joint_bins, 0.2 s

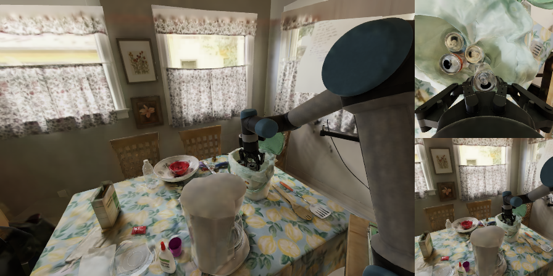R joints -211 -66 100 -122 -95 58, 558 -211 205, -7 -6 -100, -100 0 8, 54. Camera 236 471 663, 63 -69 -36, -75 -66 -7

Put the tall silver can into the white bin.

127 131 131 121 130 128 162
